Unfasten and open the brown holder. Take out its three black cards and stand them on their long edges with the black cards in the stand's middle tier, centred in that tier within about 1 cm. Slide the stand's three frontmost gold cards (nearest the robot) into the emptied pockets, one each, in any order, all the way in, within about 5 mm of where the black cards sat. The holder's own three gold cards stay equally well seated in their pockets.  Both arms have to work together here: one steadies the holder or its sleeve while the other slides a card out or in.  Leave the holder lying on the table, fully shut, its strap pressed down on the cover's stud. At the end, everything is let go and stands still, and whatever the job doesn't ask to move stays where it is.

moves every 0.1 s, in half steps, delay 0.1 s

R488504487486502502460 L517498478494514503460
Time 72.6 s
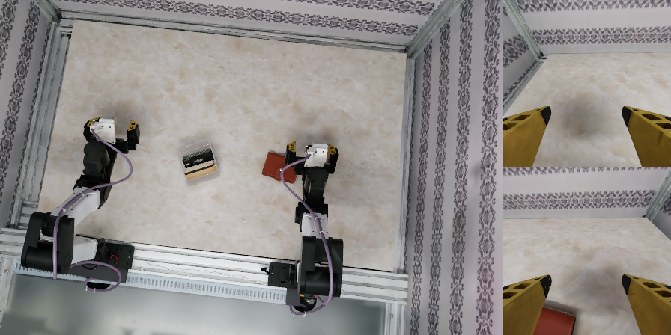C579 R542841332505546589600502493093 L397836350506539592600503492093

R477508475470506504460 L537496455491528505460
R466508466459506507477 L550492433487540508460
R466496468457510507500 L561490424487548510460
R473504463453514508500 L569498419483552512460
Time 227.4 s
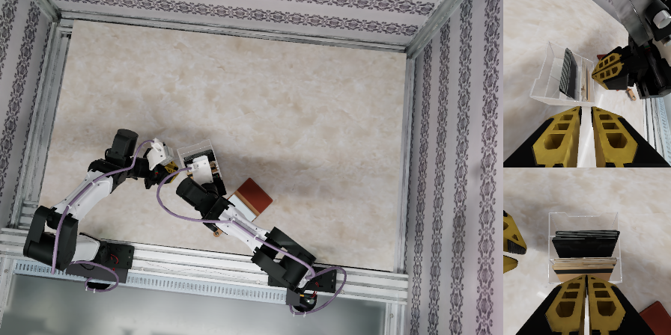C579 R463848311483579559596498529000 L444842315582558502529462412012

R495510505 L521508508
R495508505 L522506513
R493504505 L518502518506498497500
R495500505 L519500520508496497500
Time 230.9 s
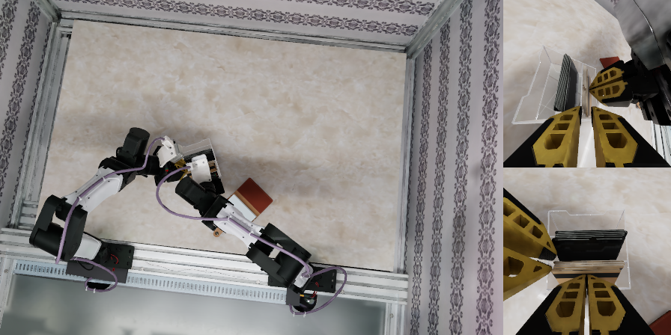C579 R461850313482578561596500529000 L450845317582558502529462412012

R504504498
R502502500
R502498502 L500500500
R502496504 L498502502
R500492504
R500490504
R500486504
R498484504
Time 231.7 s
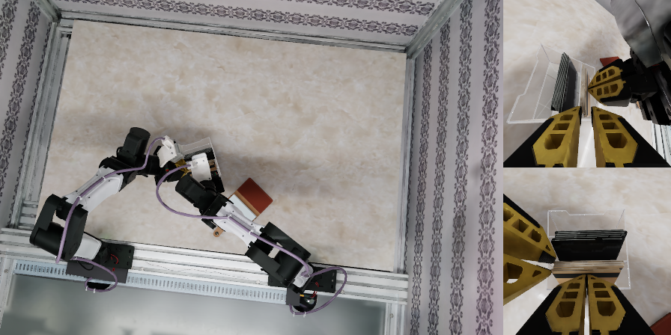C579 R461850313482578560596500528000 L450846317581558502529462412012

R498480504
R497478506
R497474508
R495474509
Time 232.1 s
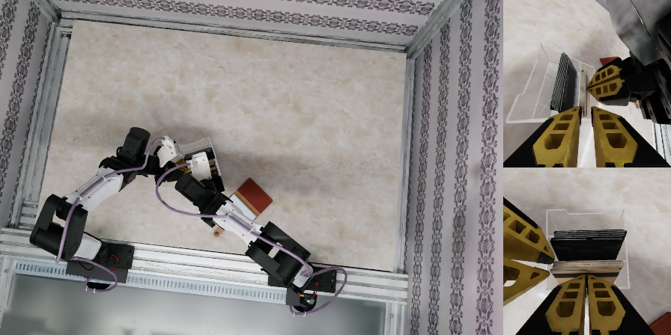C579 R461850314483579559596500528000 L450846317581558502529462412012

R495476507
R493476505
R491474505
R491474505
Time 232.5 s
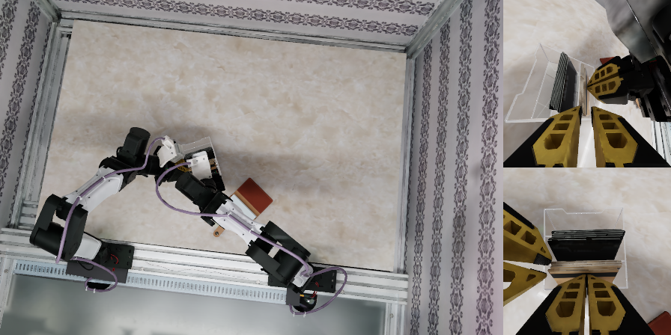C579 R462850314484580558596499528000 L450846317581558502529462412012

R491476505
R492480503
R496484500
R498486500
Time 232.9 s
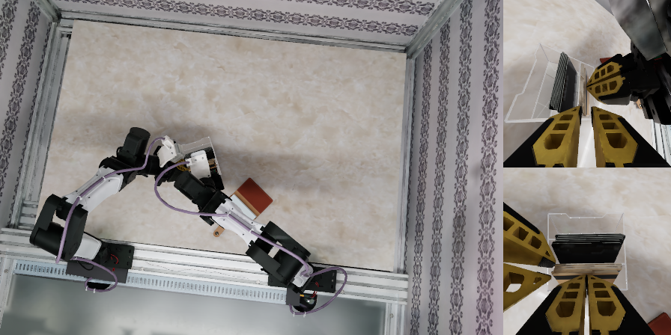C579 R461849314484580558596499529000 L450846317581558502529462412012

R498486502
R498486502
R498486502
R498486502
R500488504
R500490502
R500494502
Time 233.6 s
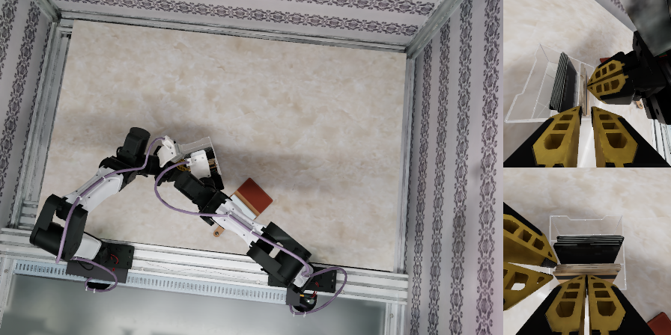C579 R461848315483579559596499529000 L450846317581558502529462412012

hold
hold
hold
L500500500500500498495
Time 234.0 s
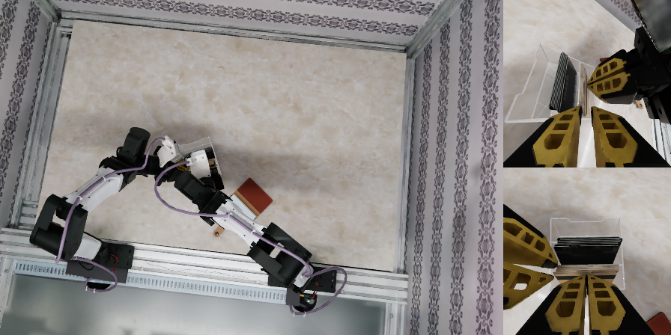C579 R461847315483579559596499528000 L450846317581558502529462412012

L500500500500500498495
L500500500500500500495
hold
hold
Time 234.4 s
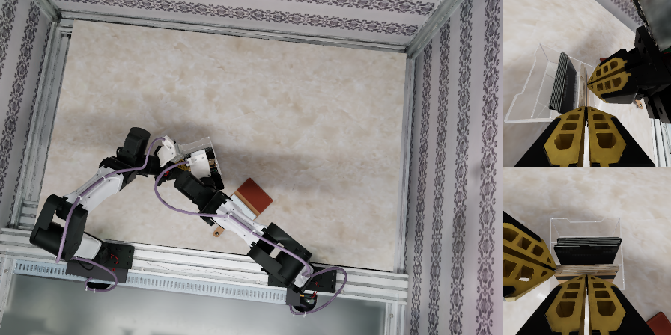C579 R461847315483579560596499528000 L450846317581558502529462412000

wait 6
R503498492 L498498498512500503510
R504496485 L495498495523498507510
R511494474 L491500495531496510506
R516496464 L491496493536496512500
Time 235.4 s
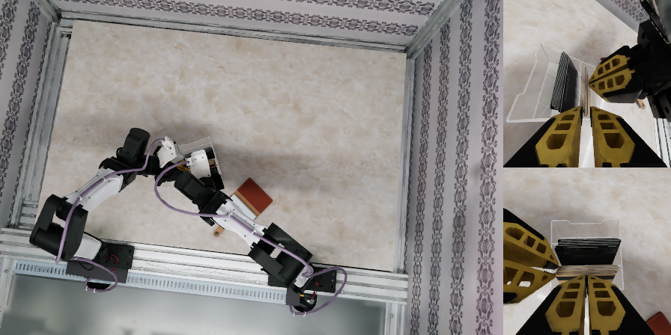C579 R461846315483578560596499528000 L450846317581559504529465411010

R521506459 L492494499533496510500
R525520459495500495500 L493494507525496507500
R526526463493502493500 L493496509519496506500
R526526465493502493500 L495496507513496505500
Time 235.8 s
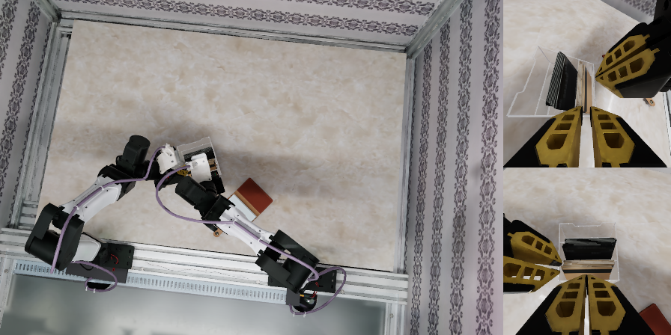C579 R462842312481576562596500529000 L449846316579561510530477408009

R524522467495502495500 L494496503511496505500
R524520465495502495500 L496496500508496503500
R522522467495500495500 L498494500508498501500
R519522474493500495500 L498496500
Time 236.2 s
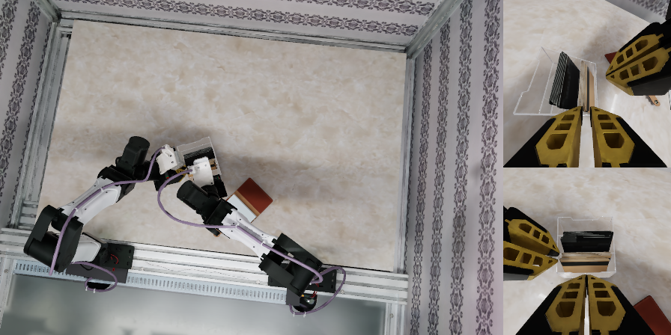C579 R463842309482576562596500529000 L449845316578561513532480407009

R518524480493502495500
R516526482493502495500
R516524482493502495500
R514524482495500495500
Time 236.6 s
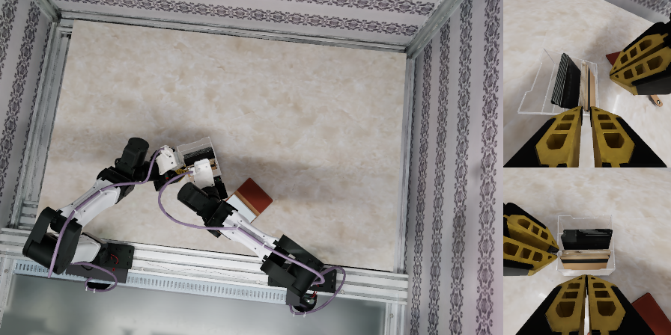C579 R464842308482577562596500529000 L449845317578561515532482407009

R512520484495500495500
R507514489
R503504496
hold
